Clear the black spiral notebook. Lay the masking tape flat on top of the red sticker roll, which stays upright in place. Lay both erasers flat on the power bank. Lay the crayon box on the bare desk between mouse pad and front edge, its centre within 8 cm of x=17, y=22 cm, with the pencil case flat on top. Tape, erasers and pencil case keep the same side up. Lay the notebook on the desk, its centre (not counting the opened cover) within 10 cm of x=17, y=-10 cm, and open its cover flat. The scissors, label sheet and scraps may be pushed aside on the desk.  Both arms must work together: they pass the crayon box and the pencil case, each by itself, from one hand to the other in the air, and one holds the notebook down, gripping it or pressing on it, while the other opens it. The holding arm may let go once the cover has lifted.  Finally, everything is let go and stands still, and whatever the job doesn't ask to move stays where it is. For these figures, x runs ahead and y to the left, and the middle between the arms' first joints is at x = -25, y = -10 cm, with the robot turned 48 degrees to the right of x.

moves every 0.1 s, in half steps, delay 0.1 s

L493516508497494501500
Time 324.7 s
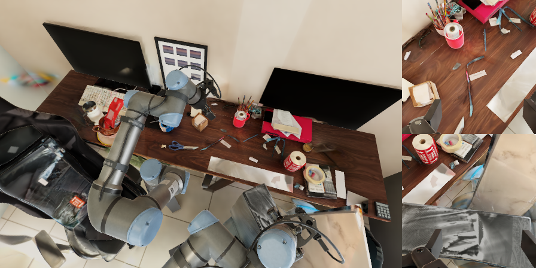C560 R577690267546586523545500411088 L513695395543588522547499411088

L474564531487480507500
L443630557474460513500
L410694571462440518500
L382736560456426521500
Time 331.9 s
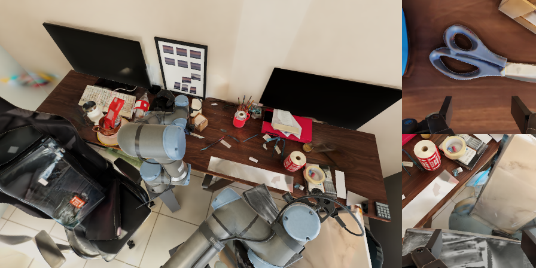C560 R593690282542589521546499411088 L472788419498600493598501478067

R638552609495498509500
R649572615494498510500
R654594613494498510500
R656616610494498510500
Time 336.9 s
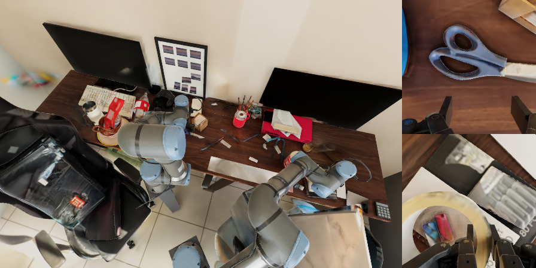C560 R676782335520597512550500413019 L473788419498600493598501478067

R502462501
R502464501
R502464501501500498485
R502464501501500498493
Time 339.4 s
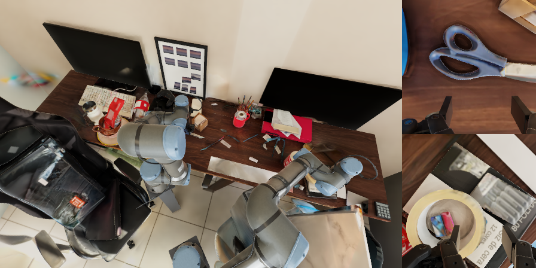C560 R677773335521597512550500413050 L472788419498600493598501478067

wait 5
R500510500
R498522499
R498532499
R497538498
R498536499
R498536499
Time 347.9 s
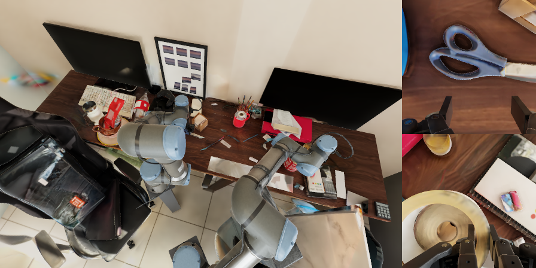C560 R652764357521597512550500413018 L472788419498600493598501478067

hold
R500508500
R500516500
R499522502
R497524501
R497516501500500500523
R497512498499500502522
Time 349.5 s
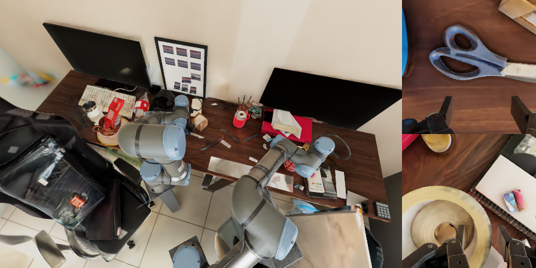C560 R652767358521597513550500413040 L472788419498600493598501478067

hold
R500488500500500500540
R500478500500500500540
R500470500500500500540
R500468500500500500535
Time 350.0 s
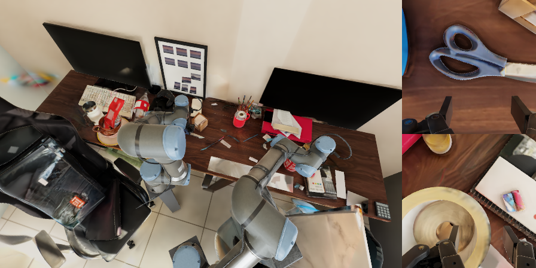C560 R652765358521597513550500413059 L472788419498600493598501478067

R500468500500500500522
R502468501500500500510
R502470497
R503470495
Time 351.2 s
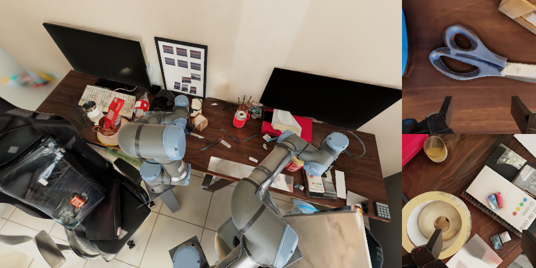C560 R655750353521597513550500413087 L472788419498600493598501478067

R506486490
R503494495
hold
hold
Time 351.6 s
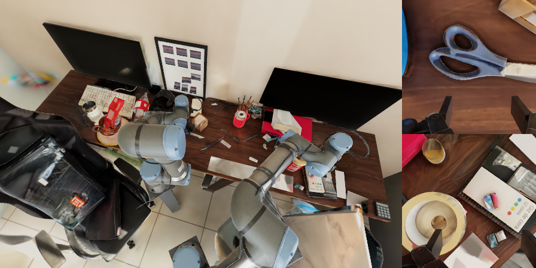C560 R656747351521597513550500413087 L472788419498600493598501478067

hold
R502504497499496502500
R507516488496486503500
R513532477495474504500
R517548466495462504500
R520556461495454504500
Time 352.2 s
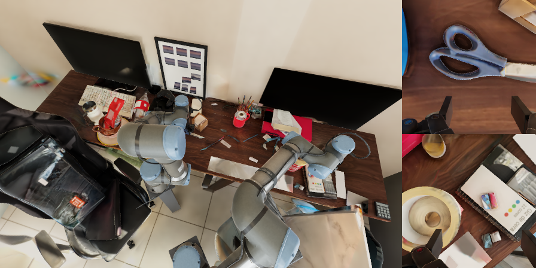C560 R657750348518597513559500419087 L472788419498600493598501478067

R520562456495450504500
R520562456495452504500
R516556459498456503500
R511546467499464502500
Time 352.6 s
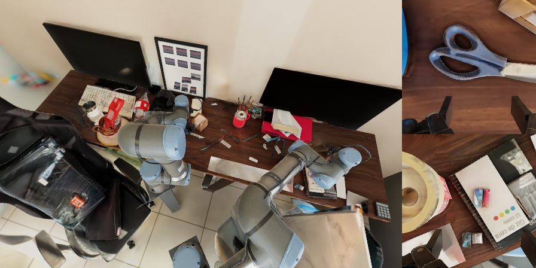C560 R661760341512598515581499441087 L472788419498600493598501478067

R507532479501478503500
R503518490499490502500
R500508496
hold
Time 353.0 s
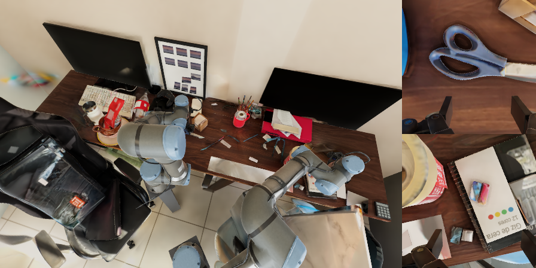C560 R662765337509598517588500452087 L472788419498600493598501478067

hold
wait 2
R502510497500498500500
R510528483497490501500
R521552466497478501500
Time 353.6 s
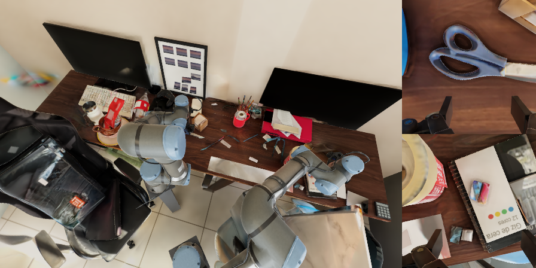C560 R662766337509598516589500454087 L472788419498600493598501478067

R528574449495468502500
R533584441495462502500
R531590437495460502500
R529582440497462501500
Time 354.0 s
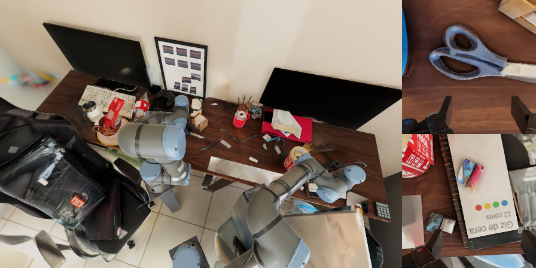C560 R667779327505599514596500473087 L472788419498600493598501478067

R521566450499470502500
R512548466499482502500
R504524484499492502500
R502506497
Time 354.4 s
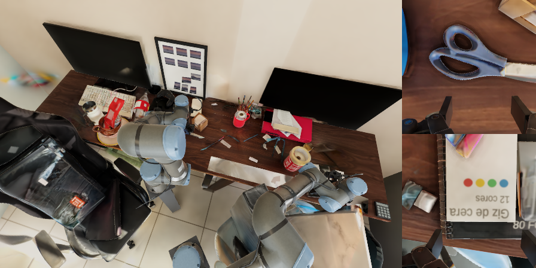C560 R670789319501599514599500490087 L472788419498600493598501478067

hold
hold
hold
R500512500
R500522500
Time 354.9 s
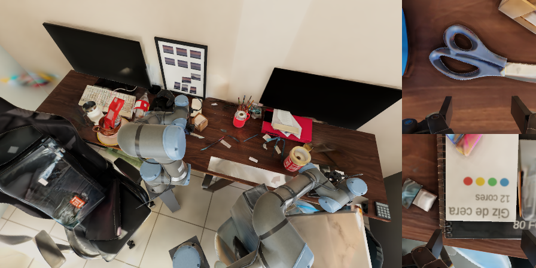C560 R670790319501599514600500490087 L472788419498600493598501478067

R499530502
R497530501
R498520508
R498512515
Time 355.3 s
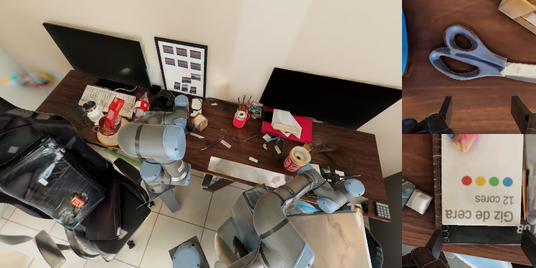C560 R670794319501599514600500490087 L472788419498600493598501478067

R500504521
R501502519
R503500520
R503500520
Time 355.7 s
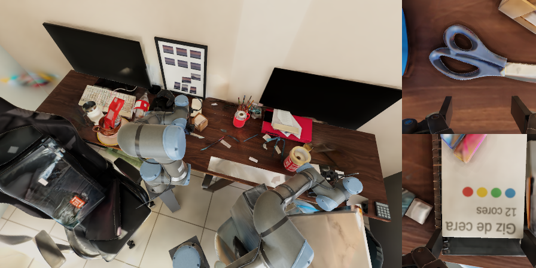C560 R671795322501599514600500490087 L472788419498600493598501478067

R502500522
R500500521
R499500513500500500460
R500500504500500500460
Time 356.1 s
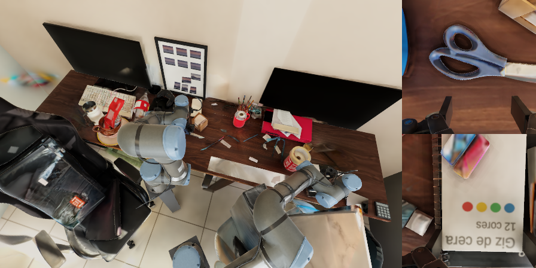C560 R671795326501599514600500490087 L472788419498600493598501478067

R500502500500500500460
R500502500500500500460
R500502500500500500460
R500502500500500500460
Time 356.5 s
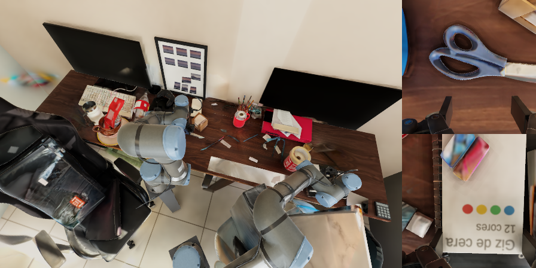C560 R671795326501599514600500490083 L472788419498600493598501478067

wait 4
R498498495
R496496486
R495496476
R495496472
R497498473
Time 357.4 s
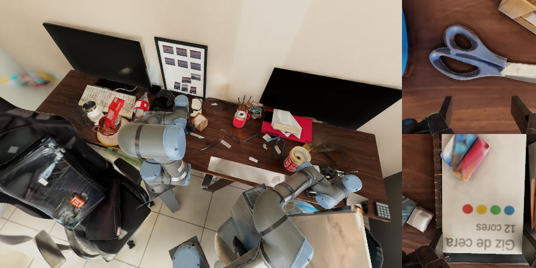C560 R670795324501599514600500490083 L472788419498600493598501478067

R496500475
R497500485500500500514
R500500500500500500505
R500500500500500500505
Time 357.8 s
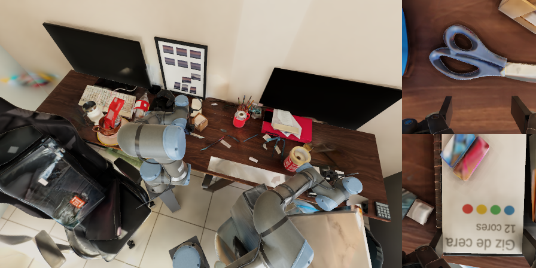C560 R670795321501599514600500490083 L472788419498600493598501478067

R501500510
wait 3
R500488500
R500476500
R500466500500504500500
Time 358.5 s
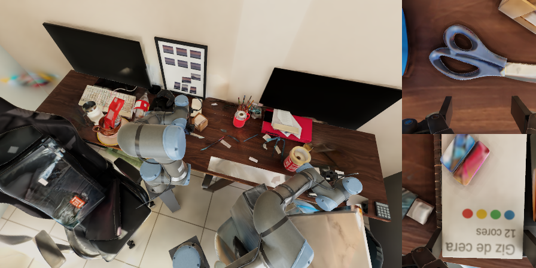C560 R670795322501599514600501490087 L472788419498600493598501478067

R502464501500508500500
R502472501501522503500
R502478501500534504500
R502484501502542505500
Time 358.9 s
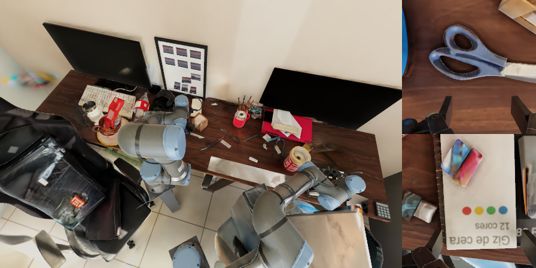C560 R670790322501599514598502482087 L472788419498600493598501478067

R502484501502542505500
R502484501502542505500
R500484500502542505500
R500484500502542505500
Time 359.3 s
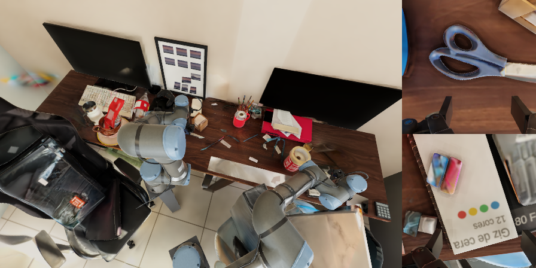C560 R670788322501599514590505456087 L473788419498600493598501478067

R500484500502542505500
R501486498502542505500
R503484499500540504500
R503488499501526503500
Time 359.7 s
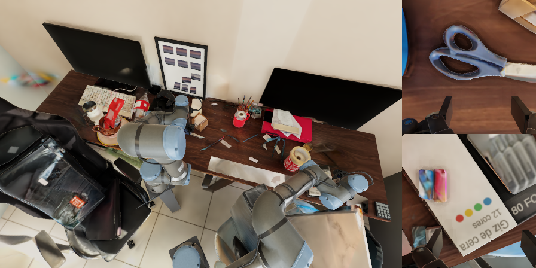C560 R670786322501599514574509434087 L473788419498600493598501478067

R500492500500510500500
R499496502
R498496499
hold
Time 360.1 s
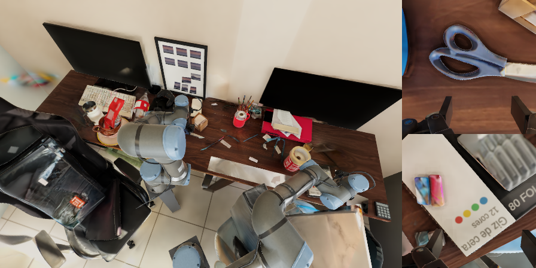C560 R670786322501599514569509428087 L473788419498600493598501478067

hold
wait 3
R502500501500502500500
R501500503499506502500
R502500505499514502500
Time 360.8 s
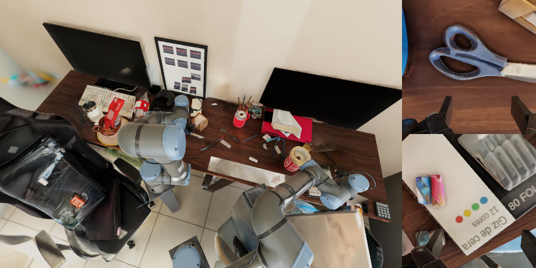C560 R670785322502599514568509428087 L473788419498600493598501478067

R500500509496520503500
R500502512496526503500
R501502514494532503500
R502502517494538503500
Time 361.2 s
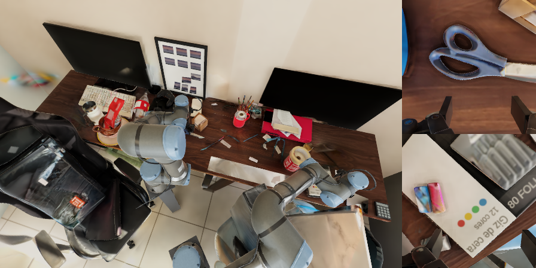C560 R671784323502599512558509419087 L473788419498600493598501478067

R501500519494542503500
R501500519495546502500
R502500522495550502500
R501500523493552501500
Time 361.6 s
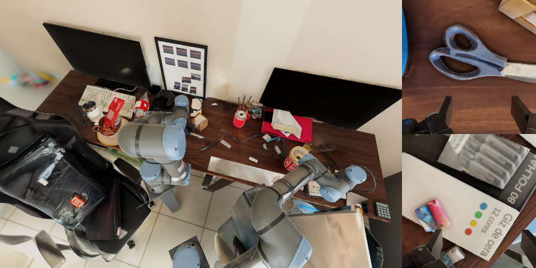C560 R671784326503600507533506406087 L473788419498600493598501478067

R501498523493554501500
R501498523494554499500
R501498523495554497500
R500498525495554497500
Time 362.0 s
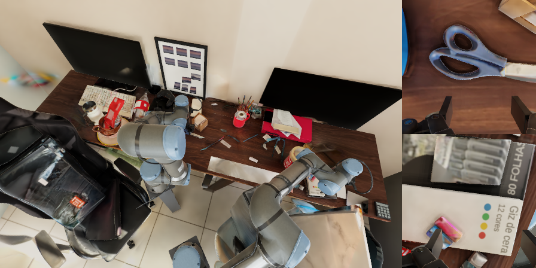C560 R671783330505600502499502400087 L473788419498600493598501478067

R501498523495552497500
R501498523495550497500
R500498521496548495500
R500496521497546494500
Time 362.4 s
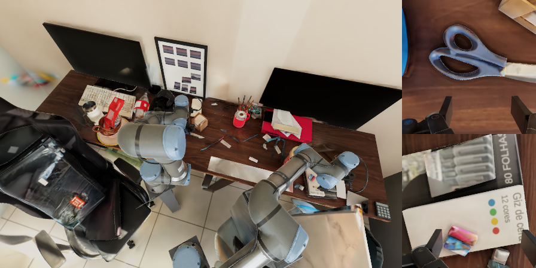C560 R671782334508600496466499406087 L473788419498600493598501478067

R499498518498540495500
R499498518497536496500
R498500515497530496500
R499500513497526496500
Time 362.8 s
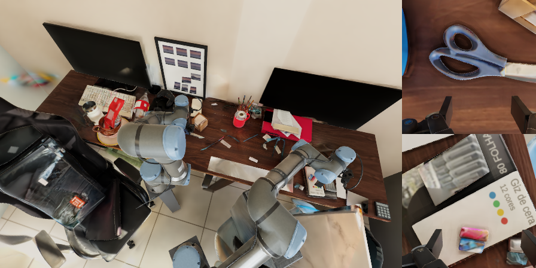C560 R671781338510599493443500418087 L473788419498600493598501478067

R500502509499518497500
R499502506498512499500
hold
hold
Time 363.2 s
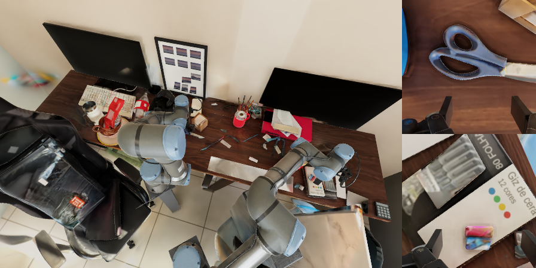C560 R671780339510599491434500425087 L473788419498600493598501478067

hold
hold
hold
hold
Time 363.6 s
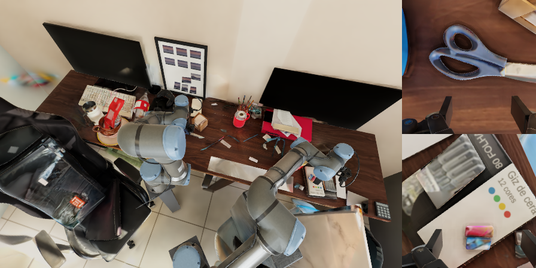C560 R671781339510599490434500425087 L473788419498600493598501478067

hold
R500510500500498500468
R500520500500498500468
R500528500500498500469
R498530499500498500485
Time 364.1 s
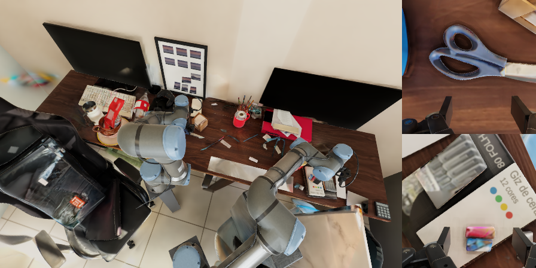C560 R671783339511599491435500424064 L473788419498600493598501478067

R498528499
R498526499
R500524500
R500522500
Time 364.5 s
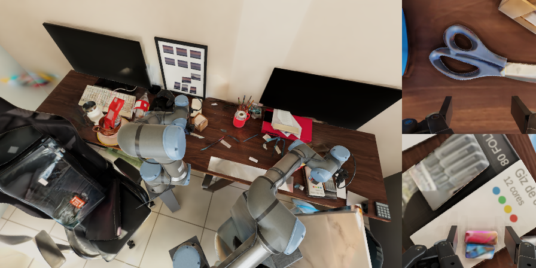C560 R671787339511599491435500424056 L473788419498600493598501478067

R498514499500500500460
R498506499500500500460
R498502499500500500460
R498500499500500500460
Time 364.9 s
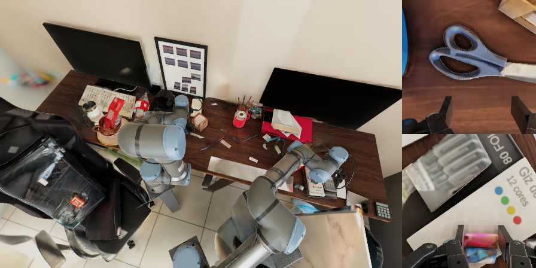C560 R671789339511599491435500424039 L473788419498600493598501478067

R498502499500500500463
R498502499500500500463
R498500499500500500463
hold
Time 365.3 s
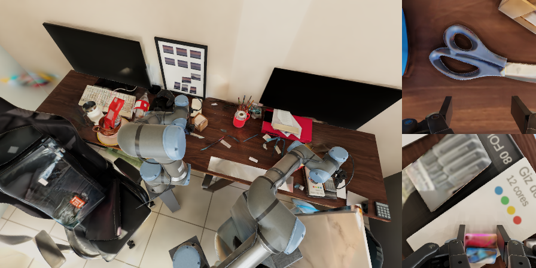C560 R671789339511599491435500424038 L472788419498600493598501478067

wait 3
R498494499
R500486500
R500480500
R502474501
R502470501
R503466502
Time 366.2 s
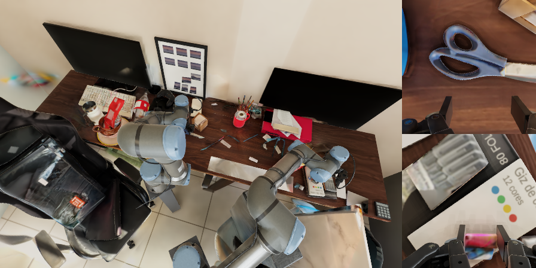C560 R671787339511599491435500424038 L472788419498600493598501478067

R503466502
R502466501
R502478501
R502486501
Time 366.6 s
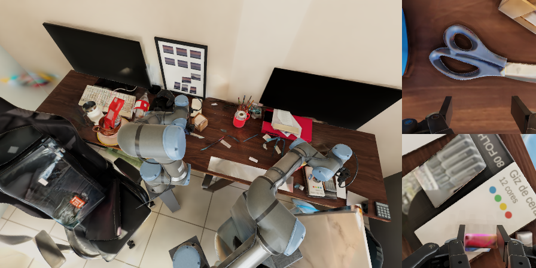C560 R671782339511599491435500424038 L472788419498600493598501478067

R503494502
R502496501
R502496501
hold
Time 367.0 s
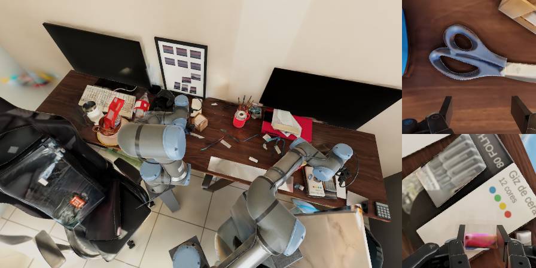C560 R671781339511599491435500424038 L472788419498600493598501478067

R502496501
hold
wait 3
L489478519503490499500
L460424564510466494500
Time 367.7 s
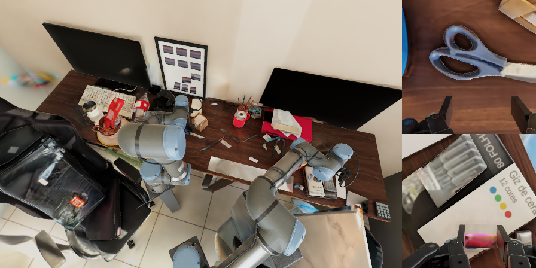C560 R671781339511599491435500424038 L472788419498600493598501478067

L418354610519436490500
L385306619523420488500
L381302594522424489500
L410354555517446494500
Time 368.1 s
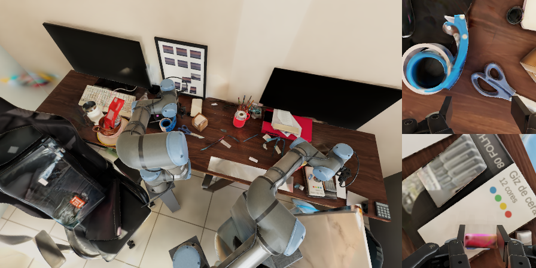C560 R671781339511599491435500424038 L457762436504600505598495517067

L458430522509474496500
L488482505503494499500
L500500500
hold
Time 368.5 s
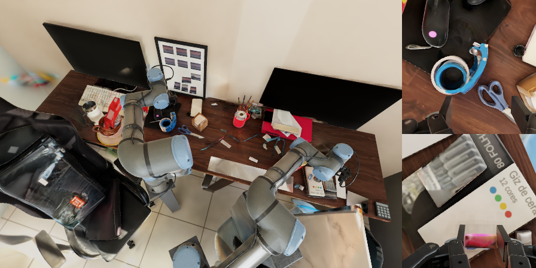C560 R671781339511599491435500424038 L449748441505599511594491533067

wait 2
L492494507500496500500
L465476526501482498500
L421448552503464495500
L375422572504446493500
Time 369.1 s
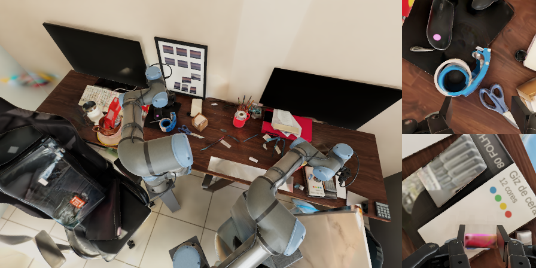C560 R671781339511599491435500424038 L445746444505599512592491539067

L330402579505430491500
L289384575508416490500
L249370559509406489500
L221360532510400487500
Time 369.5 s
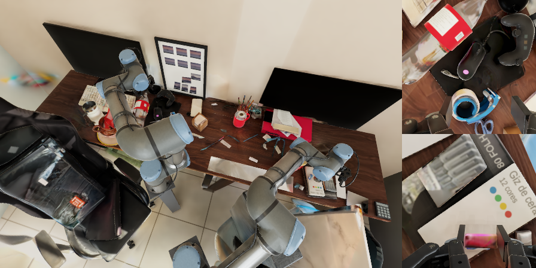C560 R671781339511599491435500424038 L412727458504598518564484575067

L315412511507436492500
L306410486508432493500
L274396459509420491500
L300406460507430492500
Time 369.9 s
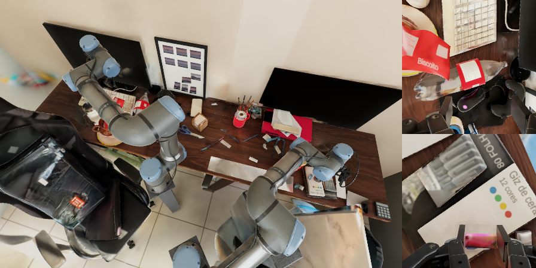C560 R671781339511599491435500424038 L372707459499597524520477595067

L312414434509434491500
L297404405511426492500
L319418413510434494500
L348428404508440493500
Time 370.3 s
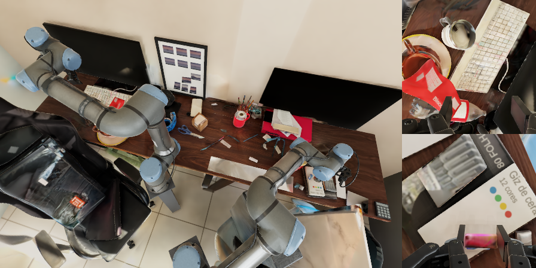C560 R671781339511599491435500424038 L333689445491596528472471591067

L346424382511436492500
L312404340514422492500
L359428359512436495500
L400446387509452496500
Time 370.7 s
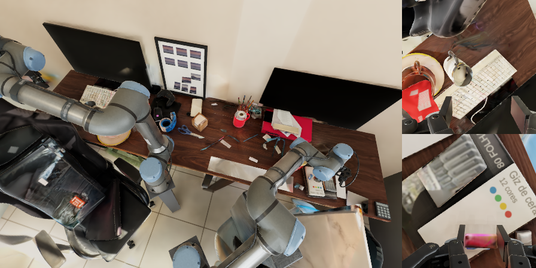C560 R671781339511599491435500424038 L304674423483594529437467570067

L441468428505470498500
L475486468501488498500
L493498492
hold
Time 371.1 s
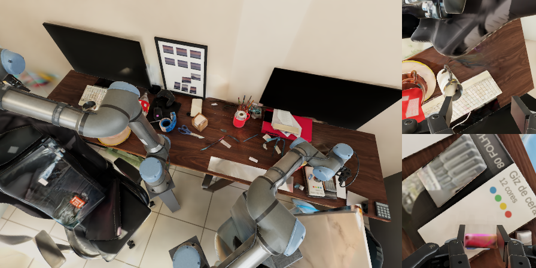C560 R671781339511599491435500424038 L294669411479594529425466557067

hold
hold
R494476519503494499490
R478412572508478498490
R447322640516454493490
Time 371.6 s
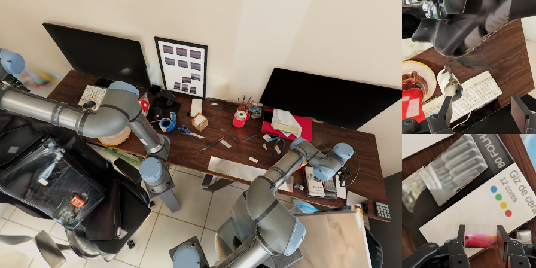C560 R671778341512599492437501422038 L294669411479594528425466557067

R407244688523434488490
R427318627517454491490
R406300624517450489490
R374270627518442487490
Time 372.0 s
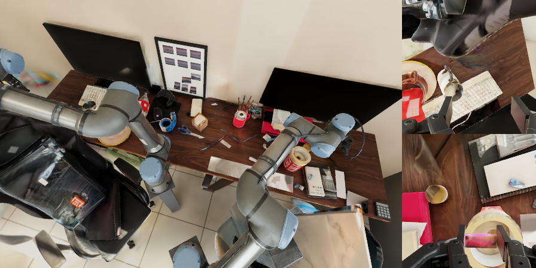C560 R658741368517598508466514407038 L294669411479594528425466557067

R389300610517448489490
R390324578515456490490
R392344561513458489490
R389342559513460489490
